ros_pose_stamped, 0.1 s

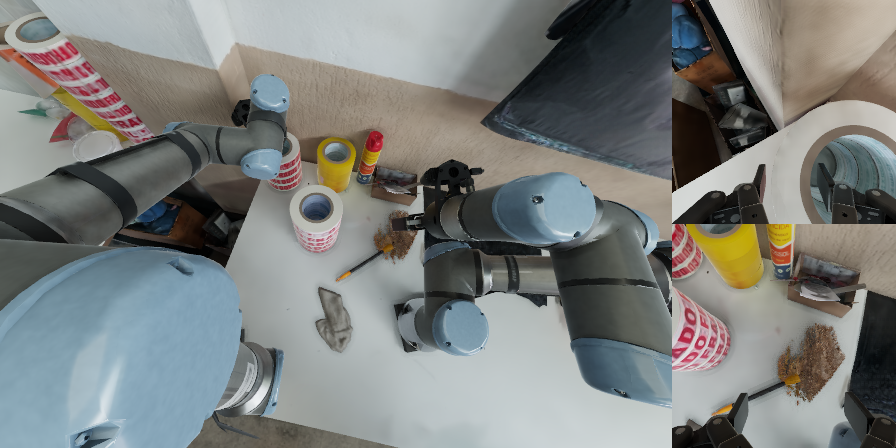R 249 -247 270, 34 0 -94, 0 -100 0, 87. L 575 123 152, 27 22 -94, 64 -77 0, 51. Camera 77 7 751, 37 -12 -92, -15 -99 7
right_pose: {position: {x: 0.2491, y: -0.2473, z: 0.2696}, orientation: {x: 0.985, y: -0.001, z: 0.172, w: 0.000}}
right_gripper: {position: 0.0874}
left_pose: {position: {x: 0.5752, y: 0.1229, z: 0.1522}, orientation: {x: -0.925, y: -0.336, z: -0.167, w: 0.060}}
left_gripper: {position: 0.0510}

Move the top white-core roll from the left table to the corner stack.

right_pose: {position: {x: 0.2491, y: -0.2472, z: 0.2695}, orientation: {x: 0.985, y: -0.001, z: 0.172, w: 0.001}}
right_gripper: {position: 0.0873}
left_pose: {position: {x: 0.5717, y: 0.1243, z: 0.1763}, orientation: {x: -0.925, y: -0.336, z: -0.166, w: 0.061}}
left_gripper: {position: 0.0540}
